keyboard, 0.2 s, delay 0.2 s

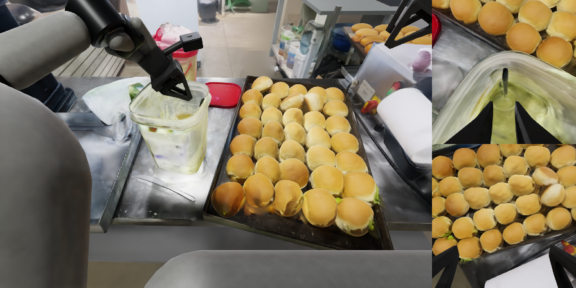R 356 152 458, -36 91 21, 50 0 86, 89. L -74 294 463, 54 83 14, 26 0 -96, 21. Base. Camera 500, 0 71 70, 100 0 0

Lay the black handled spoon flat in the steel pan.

L> a7 f5
